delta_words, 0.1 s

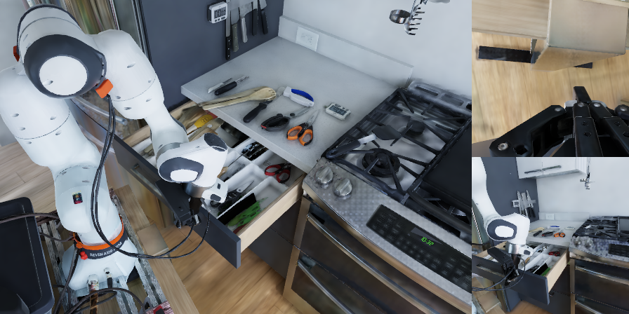R -171 955 659, -35 93 -9, -58 -14 80, 0. Camera 873, 0 71 71, 100 0 0

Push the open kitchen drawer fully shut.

R right 8 down 1 away 9 tipaway 0
